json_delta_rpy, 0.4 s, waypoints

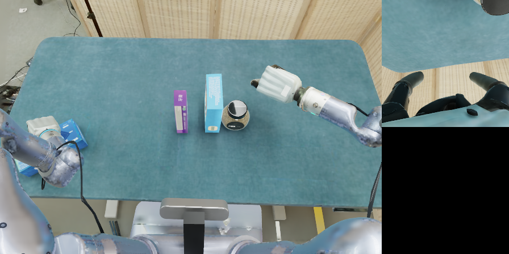R 499 -223 193, 61 -20 -77, 31 95 0, 66, tips 3 90 122, -9 145 136, -17 81 89, -32 82 77, -48 76 69. L 346 481 50, 0 -1 -100, 82 57 0, 94, tips 15 73 134, 26 157 140, 39 79 103, 47 79 80, 66 76 77. Camera 7 -4 849, 46 3 -89, 4 -100 -1

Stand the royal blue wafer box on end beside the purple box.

{"right": {"position": {"x": 0.0, "y": 0.1, "z": 0.0}, "grip": 0.71, "thumb": {"thumb_x": 0.0, "thumb_y": 0.1, "thumb_z": -0.1}, "index": {"index_x": 0.0, "index_y": -0.7, "index_z": 0.0}}, "left": {"position": {"x": 15.2, "y": -38.3, "z": 51.2}, "rotation": {"roll": -6.6, "pitch": -3.5, "yaw": -3.2}, "grip": 0.48, "thumb": {"thumb_x": 0.0, "thumb_y": -0.2, "thumb_z": 0.1}, "index": {"index_x": 0.0, "index_y": 0.1, "index_z": 0.0}}}
